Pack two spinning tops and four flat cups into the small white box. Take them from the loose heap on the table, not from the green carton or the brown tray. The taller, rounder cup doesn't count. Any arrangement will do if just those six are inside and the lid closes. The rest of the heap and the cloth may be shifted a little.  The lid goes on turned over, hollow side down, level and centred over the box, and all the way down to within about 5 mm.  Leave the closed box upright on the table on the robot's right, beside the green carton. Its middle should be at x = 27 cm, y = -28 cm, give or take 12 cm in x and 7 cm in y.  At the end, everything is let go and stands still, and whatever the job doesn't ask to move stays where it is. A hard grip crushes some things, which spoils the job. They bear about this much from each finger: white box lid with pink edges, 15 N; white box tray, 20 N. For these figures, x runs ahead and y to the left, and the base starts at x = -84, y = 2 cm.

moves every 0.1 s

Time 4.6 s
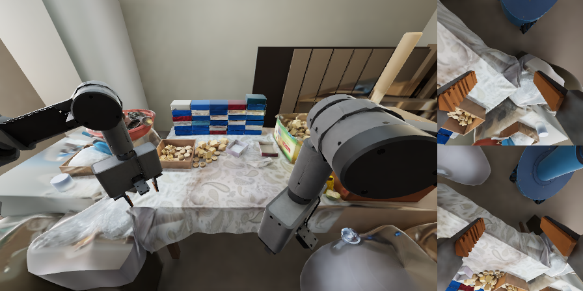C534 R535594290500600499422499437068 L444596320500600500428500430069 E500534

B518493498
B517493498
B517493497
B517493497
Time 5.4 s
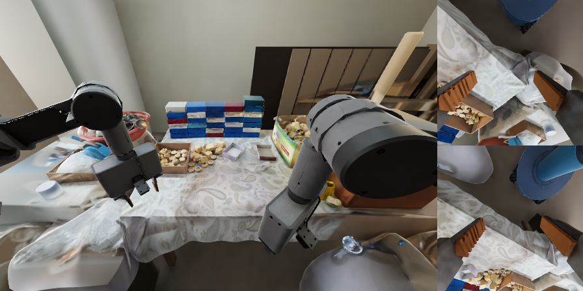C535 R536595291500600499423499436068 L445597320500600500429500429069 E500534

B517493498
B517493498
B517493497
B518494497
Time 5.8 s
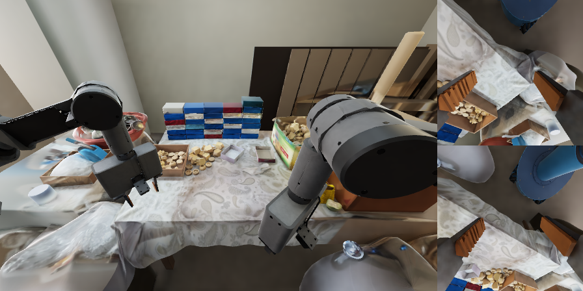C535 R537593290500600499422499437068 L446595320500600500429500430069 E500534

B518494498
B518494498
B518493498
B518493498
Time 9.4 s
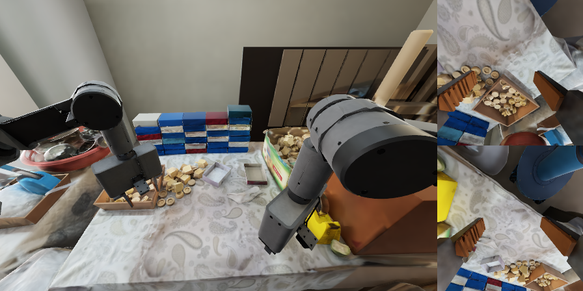C534 R537593292500600499423499437068 L446595322500600500429500430069 E500534

B518493498
B518493498
B518494497
B518494497
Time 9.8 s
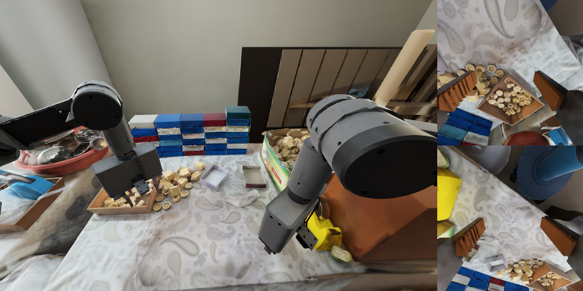C535 R534599292500600499423499437068 L443601322500600500429500430069 E500534

B517494498
B517493498
B517493498
B518493498
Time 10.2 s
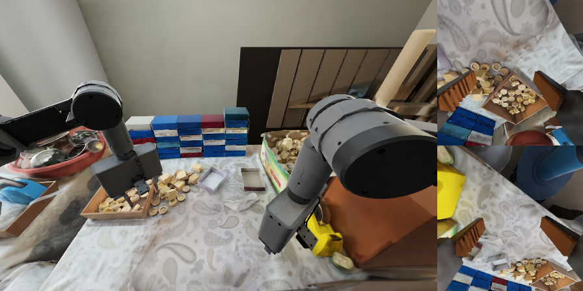C534 R536594292500600499422499437068 L445596322500600500429500430069 E500534

B518493498
B518494498
B518494498
B518494497
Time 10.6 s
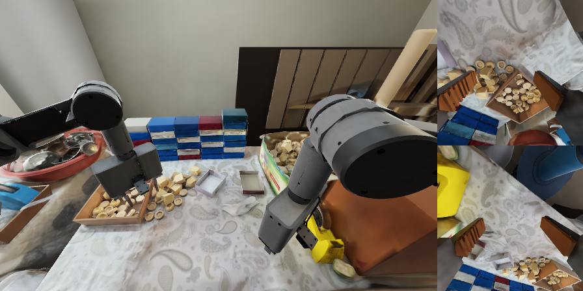C536 R532600291500600499422499438068 L442601321500600500428500430069 E500534

B517493497
B517493498
B517493498
B518493498
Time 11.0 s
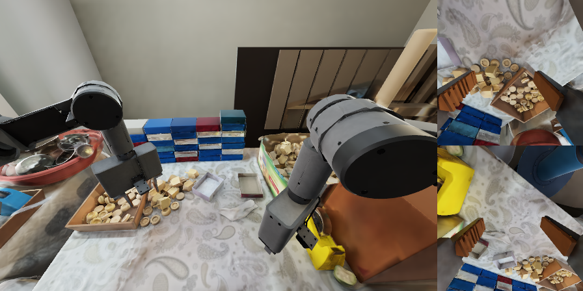C535 R534594292500600499422499437068 L444596322500600500429500430069 E500534

B518494498
B518494498
B518494498
B518493498
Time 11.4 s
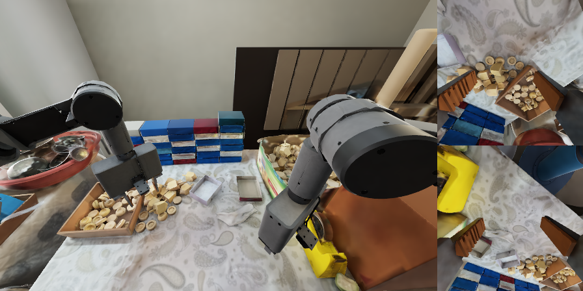C535 R537591287500600499422499437068 L446593317500600500428500430069 E500534

B518493497
B518493497
B518493498
B517494498
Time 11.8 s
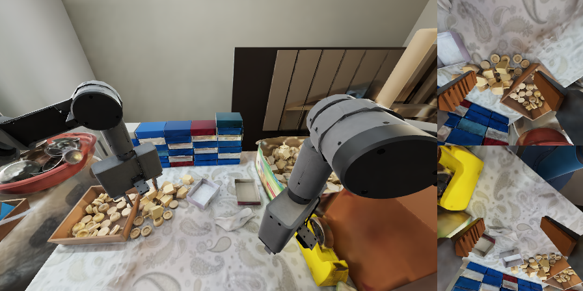C536 R533593293500600499422499437068 L442595323500600500428500430069 E500534

B517494498
B517494498
B518493498
B518493498
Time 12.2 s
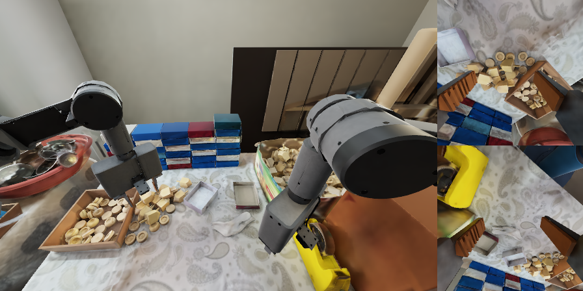C535 R533596291500600499422499437068 L442597321500600500428500430069 E500534

B518493497
B518493497
B518493498
B518494498
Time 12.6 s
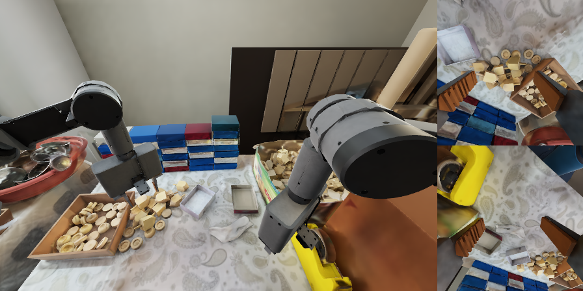C534 R535595291500600499422499438068 L445597322500600500428500430069 E500534

B518494498
B517494498
B517493498
B517493498
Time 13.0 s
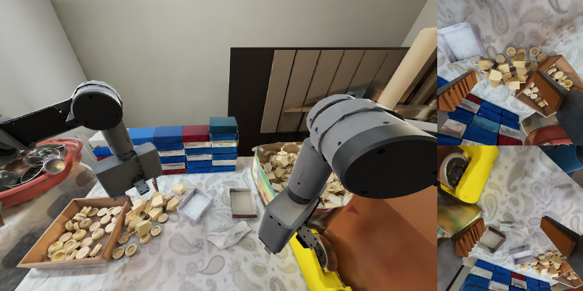C535 R534595288500600499422499437068 L443597317500600500429500430069 E500534

B518493497
B518493498
B518494498
B518494497
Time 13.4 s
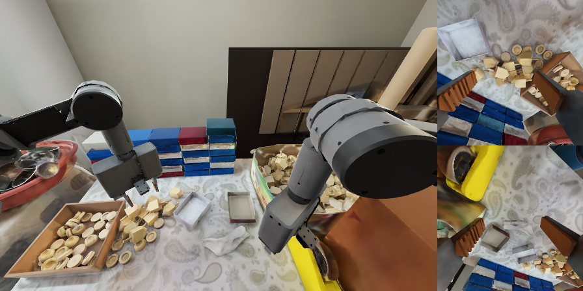C535 R533596289500600499422499438068 L443598320500600500428500431069 E500534

B518494498
B518493498
B513495498
B508496499
